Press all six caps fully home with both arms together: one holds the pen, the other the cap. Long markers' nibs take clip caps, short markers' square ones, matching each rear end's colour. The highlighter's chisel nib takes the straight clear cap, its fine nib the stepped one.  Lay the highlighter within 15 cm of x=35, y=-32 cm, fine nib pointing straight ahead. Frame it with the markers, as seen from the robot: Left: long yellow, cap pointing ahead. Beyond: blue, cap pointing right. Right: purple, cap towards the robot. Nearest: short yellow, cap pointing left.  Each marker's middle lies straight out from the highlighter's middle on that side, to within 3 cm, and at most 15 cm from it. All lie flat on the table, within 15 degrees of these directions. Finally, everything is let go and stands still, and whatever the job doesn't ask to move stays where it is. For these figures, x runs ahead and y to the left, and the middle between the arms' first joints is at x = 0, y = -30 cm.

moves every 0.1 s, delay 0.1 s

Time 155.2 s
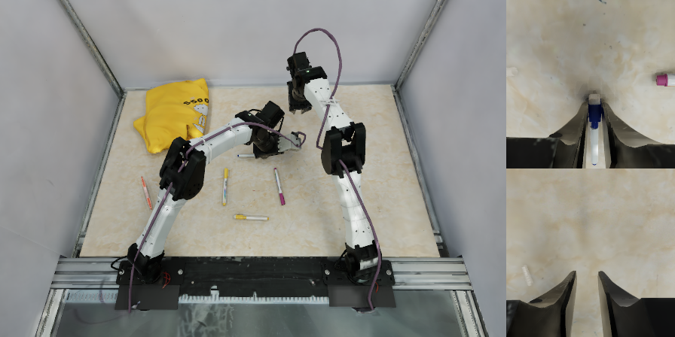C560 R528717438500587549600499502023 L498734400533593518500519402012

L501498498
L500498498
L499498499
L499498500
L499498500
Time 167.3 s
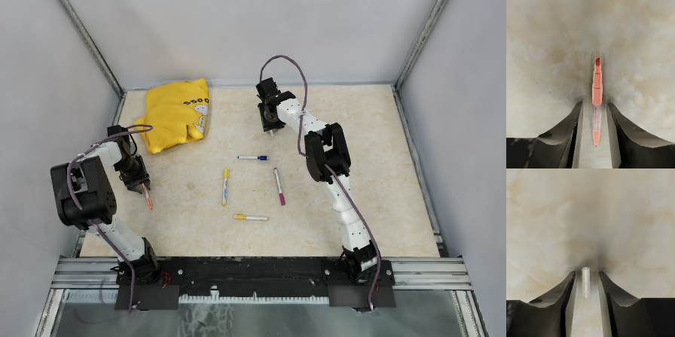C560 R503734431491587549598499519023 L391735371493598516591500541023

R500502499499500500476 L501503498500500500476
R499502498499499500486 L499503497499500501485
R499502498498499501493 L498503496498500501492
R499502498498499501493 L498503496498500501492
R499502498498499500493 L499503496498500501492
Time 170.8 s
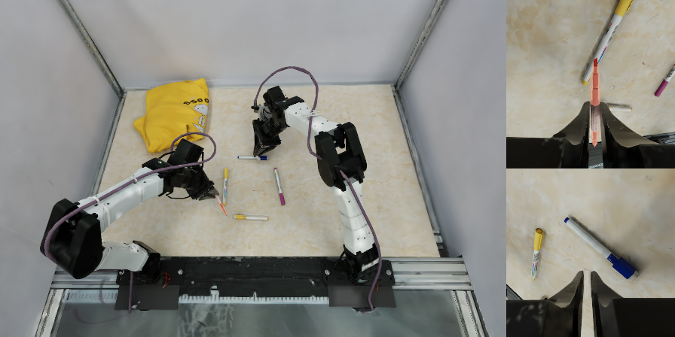C560 R488725397442581505577553534007 L457719357528590534580458543008

R482455486507491517493 L542481505509492489492
R481454483507490518493 L547481503509493488492
R480453483507490519493 L546481507509491487492
R480454483507490519493 L544483508508491488492
R481454483507490519493 L546483507508491488492
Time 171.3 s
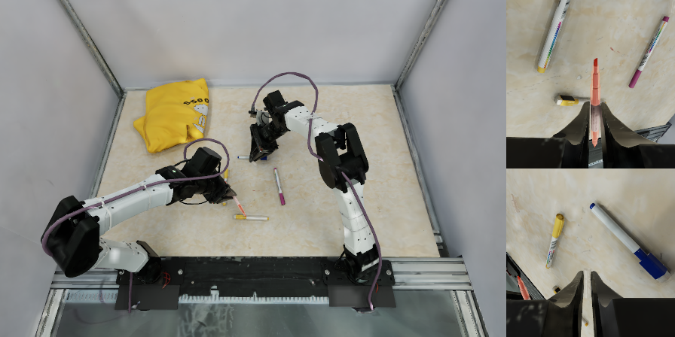C560 R484723390433574497568564535007 L472716355535584541574448543008

R482455482507490519493 L547482507508491487492
R484455484507491518493 L544480508508491488492
R489456484508492517493 L544477510509491487492
R494456484509493515493 L542475512509491487492
R496458488510494513493 L534472514508492488492
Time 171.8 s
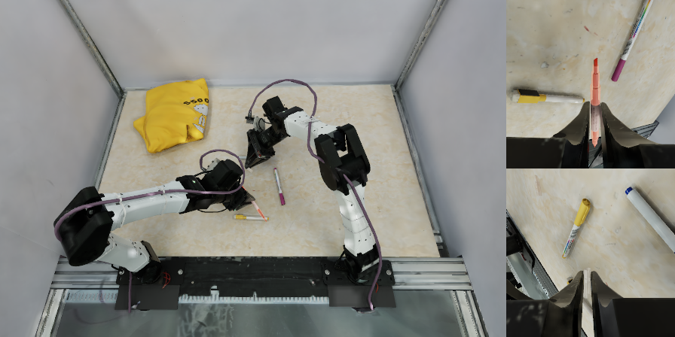C560 R481722382425565488558573535007 L486718352539580545568442544008

R497459493511495512493 L534469515508493487492
R497461497512496511493 L533467517508493487492
R499464498511496509493 L531469515508494488492
R498465500511497509493 L523471518507493490492
R497465502511497508493 L515472522507492491492
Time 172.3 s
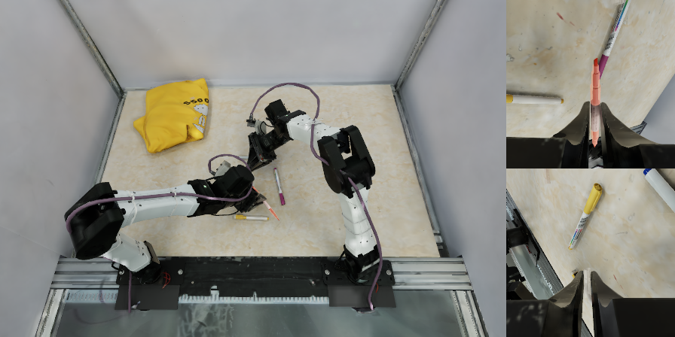C560 R481720379423562486555576535007 L494718352542576550563436544008

R497465502511497508493 L511471524506492492492
R497465503511497508493 L510472524506493492492
R497465503511497508493 L510473521506494493492
R497466503510498508493 L507474522505494493492
R498473502508499506493 L505474522505494493492
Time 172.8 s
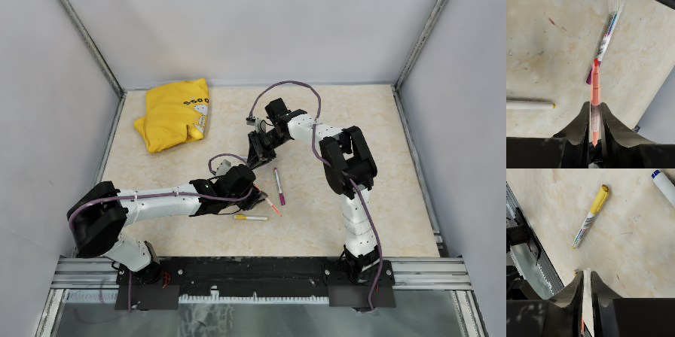C560 R481716379421560487552576539007 L495717354542574553560434546008

R499484502505499504493 L504474523505494493492
R500496501 L506474520505495494492
R501504501 L508475517505496494492
R501505500 L509475515505496494492
R501505500 L509475515505496494492
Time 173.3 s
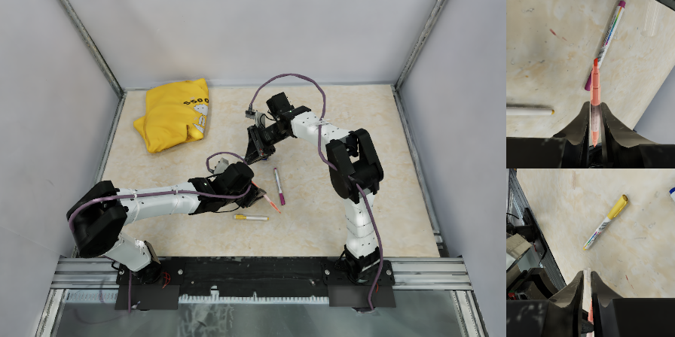C560 R480710379418557490547576545007 L494717356540574554558434547008

R500505500 L509475515505496494492
R501505500 L509475514505497494492
R501505500 L508477513504497494492
R501505500 L505485509503498496492
R500505500 L501492504
R500505500 L500496501
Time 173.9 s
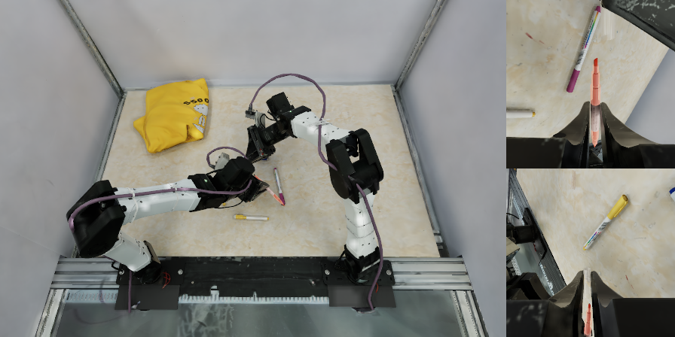C560 R480710379418557490547576546007 L496712360542570558554429546008

R500505500 L500497500
R500504500 L500497499
R500503500 L500497499
L500497499
L500498499
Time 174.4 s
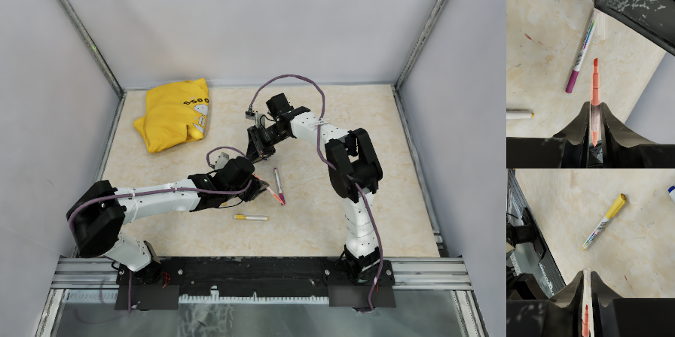C560 R480711379418557490547576545007 L496711360542570558554429546008

hold
hold
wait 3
L500501502
L499501505499499500492
L499501506
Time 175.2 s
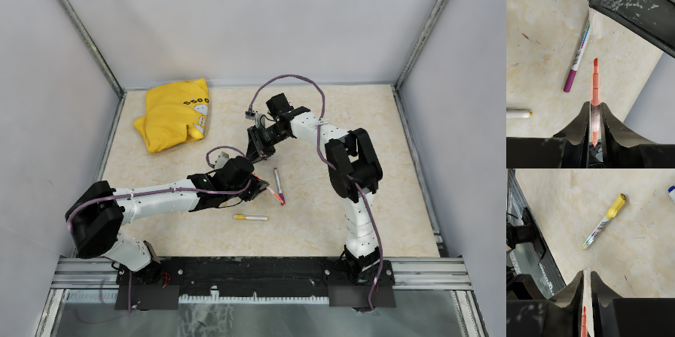C560 R480711379419557490547576545007 L496711360543569559553429546008

L498501508499498500492
L498501508
L500501506
L501502503
L503502500
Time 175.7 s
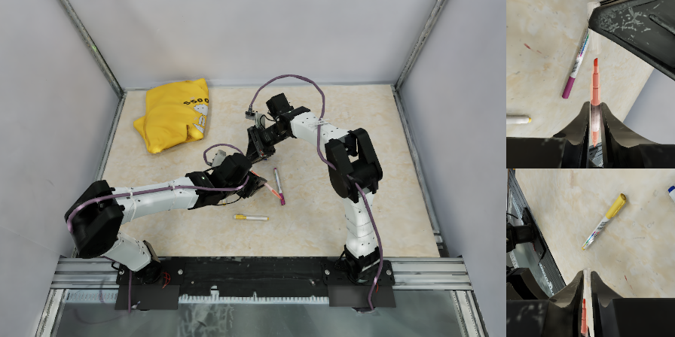C560 R480711379419557490547576545007 L495710363541569560551428547008

L503503500
L503503500
L503503500
L503503500
L502504499
L501505499
L500504499
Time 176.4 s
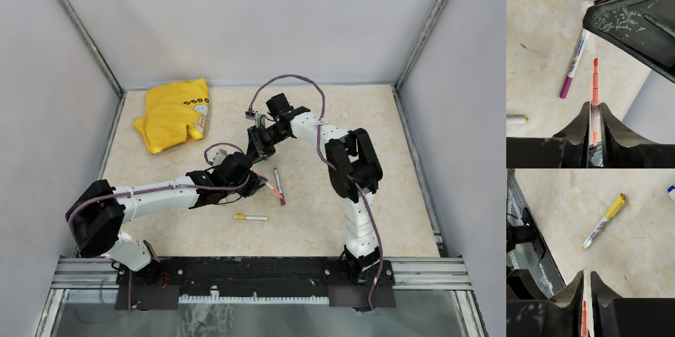C560 R480711379419557490548576545007 L495710363542569560551428547008

L500502499
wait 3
L497500502500499501492
L495500505500498501492
L495500506
L493501506500497501492
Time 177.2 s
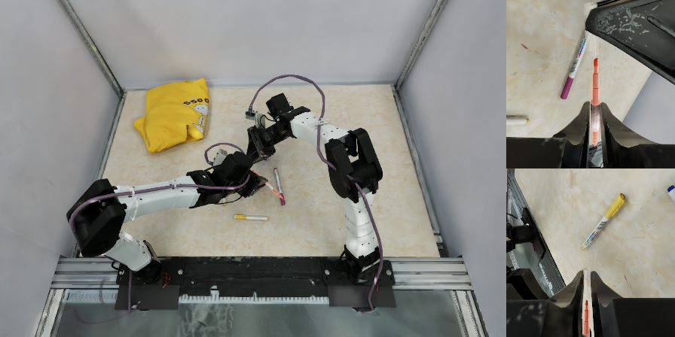C560 R480711379419557490548576545007 L495710364541569559551429548008

L493502506500497501492
L492502506500497501492
L492502506500497501492
L493502506501497502492
L493502505501497502492
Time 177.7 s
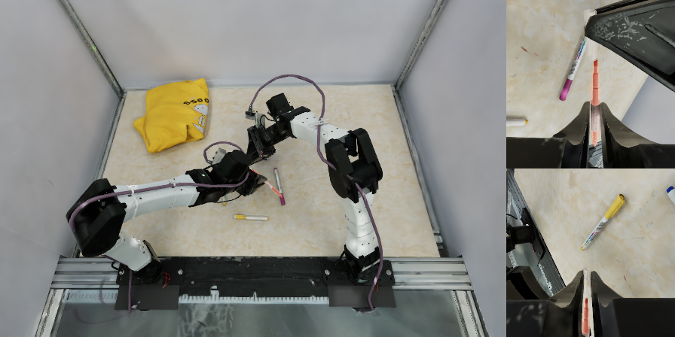C560 R480711379419557490548575545007 L495710365542569559550429549008

L493502506501497502492
L493502505501497502492
L493502505501497502492
L497501502
hold
L501500498
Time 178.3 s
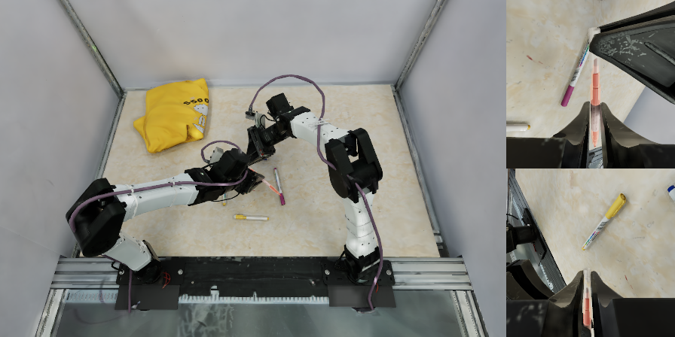C560 R480711379419557490548576544007 L493711367539570560550429550008

L502500498
L502500497
L502500497
L502500498
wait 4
R501500501 L498500502
R501500500 L495500504
L495500505
R501501498499500499493 L495500505500500500492
R502502496 L493500506501499500492
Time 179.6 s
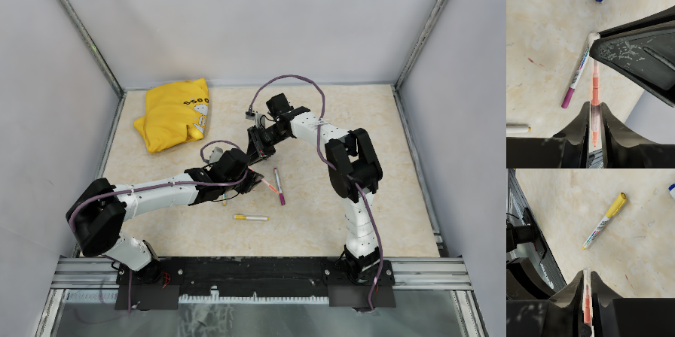C560 R480711379419557489548576544007 L492711367538570561550429550008

R503503494497500498493 L491501508501498501492
R504504492496500498493 L489501510502496502492
R504504491495500498493 L488501510502496502492
R504504492496500498493 L490501508502497502492
R504504492496500498493 L491500508502497502492
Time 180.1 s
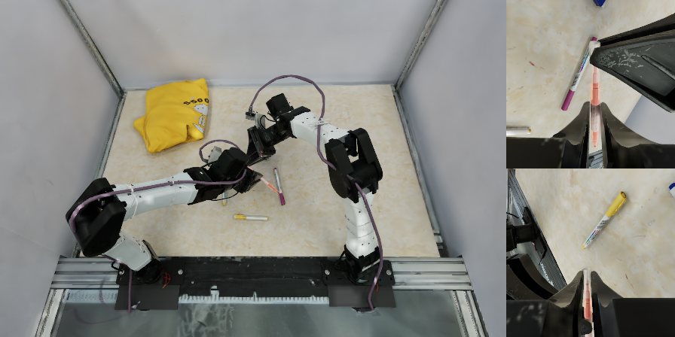C560 R480711379419557489548576544007 L491711368537570561550429550008

R504504492496500498493 L491500508502497502492
R504503492496500498493 L491500508502497502492
R504503492496500498493 L491501508502497502492
R504503493496500498493 L491500508502497502492
R504503493496500498493 L491500508502497502492
R504503493496500498493 L491500507502497502492
R503503493496500498493 L492500507502497502492
R503503494496500498493 L492500507502497501492
R503503494496500498493 L492500506501497501492
R503503494496500498493 L493500506501497501492
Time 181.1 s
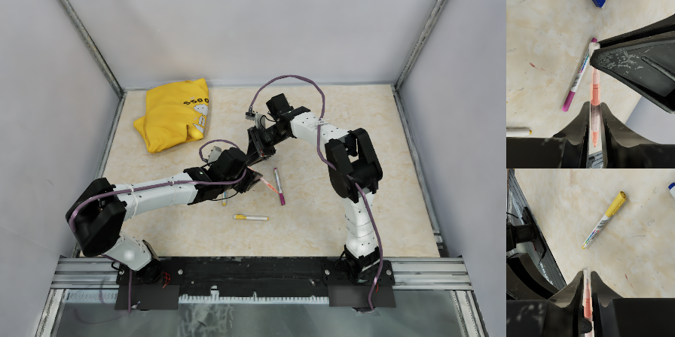C560 R480711379419557489548576544007 L491711368537569562550429550008

R503502494496500499493 L493500505501497502492
R502502495497500499493 L495499503
R502502494497500499493 L495499503
R502502494497500499493 L495499503
R502502494497500499493 L495499503
R503502495497500499493 L495499503
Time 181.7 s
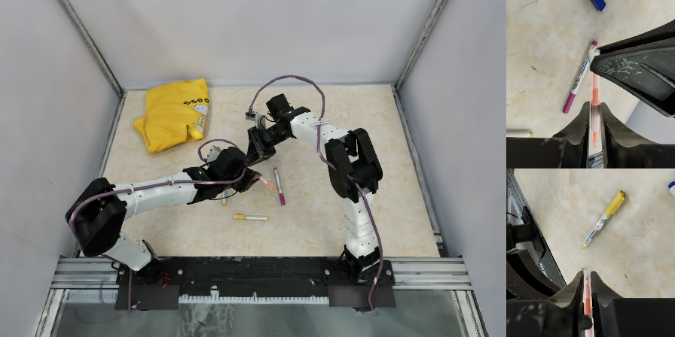C560 R481711379419558489548576544007 L490711369537569562550429550008

R502501495496500499493 L496499503
R502501495496500499493 L496499503
R502501494497500499493 L496499503
R502501494497500499493 L496499503
R502501495496500499493 L496499503
R502501497498500499493 L498498501501499501492
R501500499499500499493 L500498499500500500492
R500499500500500500493 L502498497
R499498501 L504498496499501499492
R499498503501501500493 L505497494499502498492
R499498503 L505497494
R499498503 L505498494
R499498503 L505498494
R499498503 L505498494
R499498503 L505497494
R499498503 L505498494
R499498503 L505498494
R499498503 L505498494
R499498503 L505498495
R499498503 L505498495
R499498503 L504498495
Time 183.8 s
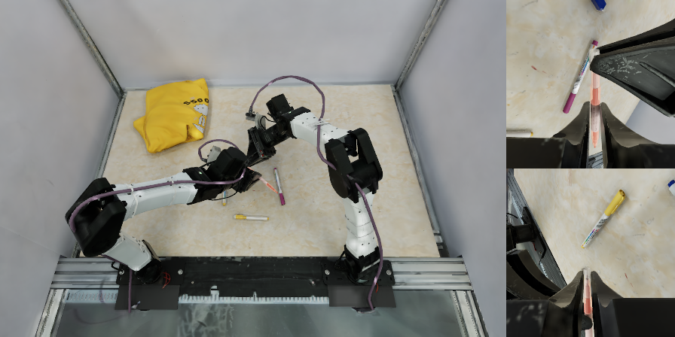C560 R481711379419558489548576543007 L490712369537569562550429550008

R498498503 L504498496
R498497503 L504498497
R498497504 L503498497
R499498504503500501493 L503498497
R499498504503500501493 L503498498
R498497504503500501493 L503498498
R498497504503500501493 L503498498
R498498504503500501493 L503498498
R499498504503500501493 L502498499
R499498504503500501493 L502498500
R499498504503500501493 L502498500
R498498504503500501493 L502498499
R498498504503500501493 L502498499
R498498504503500501493 L502498499
R499498504 L502499500
R499498504
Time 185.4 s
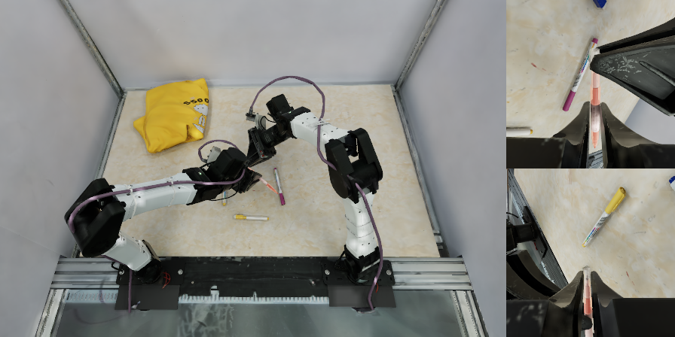C560 R481711378419558489549576542007 L491711368537570561550429550008

R499498503
R498498503
R499499502
R499499502
R499499502
hold
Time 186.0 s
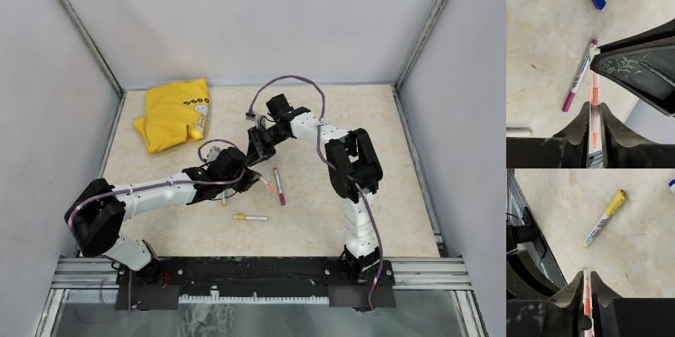C560 R481711378419558489549576543007 L490711369537569562549429550008

hold
R500499501501499501516
R500499501501499501516
R500499501501500501514
R500499496
R501499492495499500500
R501499491494499500500 L498501501
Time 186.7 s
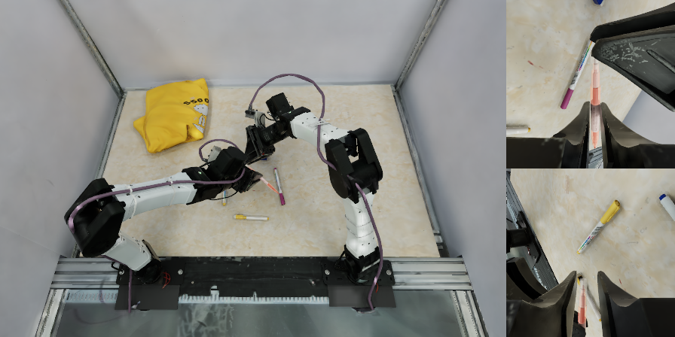C560 R480711381419558493548574547022 L491711368539569560549429550008

R502499491494499500500 L498501501
R503496495495499500500 L498502501
R504492500496499500500 L498501501
R504489505497499501500 L498501501
R505489509 L498501501
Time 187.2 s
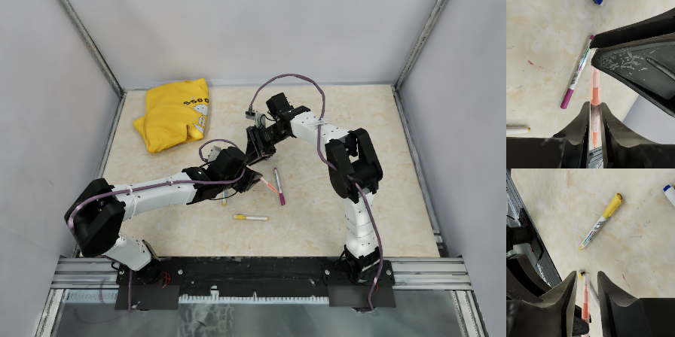C560 R481710380420559491549574545022 L491711368539569560549429550008

R505496507 L490501504500501503492
R504504502496499500500 L482501507499502504492
R503506499496499499500 L468501511497504506492
R502505500497500498500 L458501512496505508492
R502502501 L456502510495507508492
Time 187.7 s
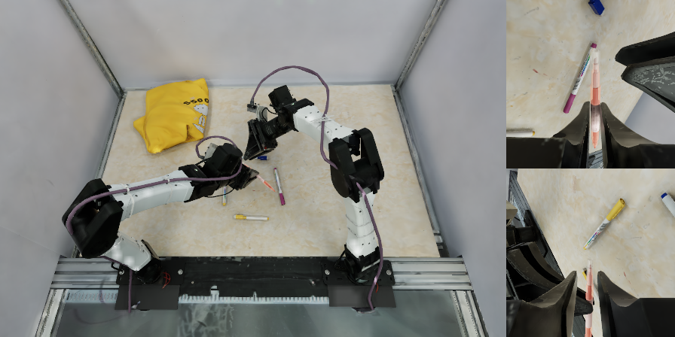C560 R482706382419558492548574546022 L487710371537570561551430550008

R499501495502502496500 L457504505494510509492
R496500488506503493500 L458505503492511509492
R496501485508504491500 L463505502492511509492
R490498480511506490500 L462504501492511508492
R486498480513507489500 L461504501492512508492
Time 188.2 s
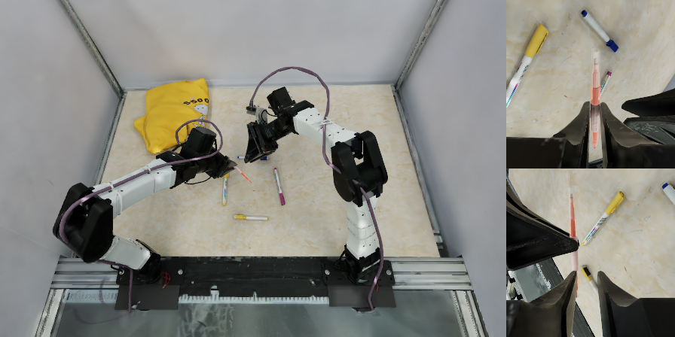C560 R482705379422563495553570549022 L470709378532576557558437551008

R486503481513509488500 L459505501492512508492
R483506487513510488500 L458505502492512508492
R482509493513511488500 L459507501491513508492
R482511498513511488500 L460510499490512508492
R478513501514512488500 L459513499489512508492
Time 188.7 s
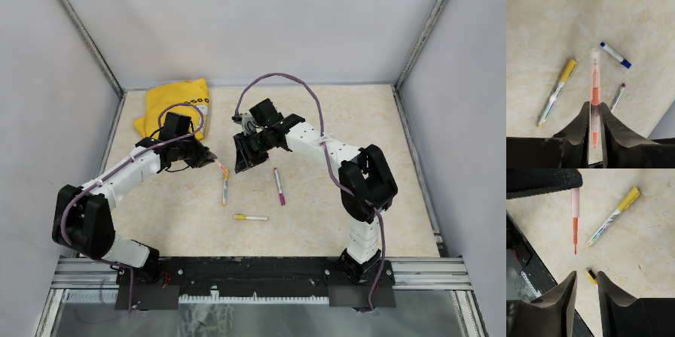C560 R475703369431572508562554557022 L453707385529580553567444549008

R473514503515512487500 L459514498488512508492
R470513506515512488500 L460512499488512507492
R464515511515512489500 L460511500488512507492
R458517518515513489500 L460511499488512507492
R457522521515513489500 L461511498488512506492
